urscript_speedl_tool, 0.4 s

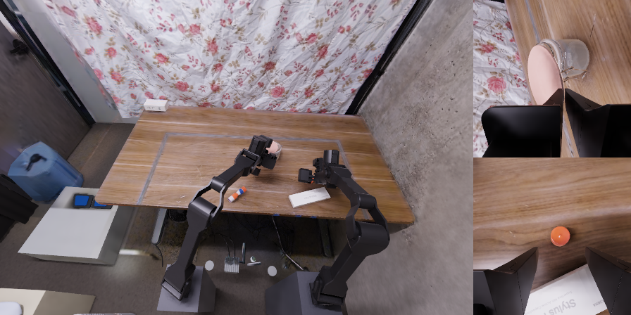R 393 791 497, 8 87 48, 99 0 -16, 49. L 150 734 606, 43 56 71, -28 83 -48, 1. Camera 856, 2 79 62, 100 -3 0

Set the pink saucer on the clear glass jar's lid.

speedl(in_tool([0.000, 0.000, 0.000, 0.00, 0.00, 0.00]), a=5) # right
rq_move(106) # right
speedl(in_tool([0.037, -0.010, 0.105, 0.01, 0.03, 0.03]), a=5) # left
rq_move(255) # left
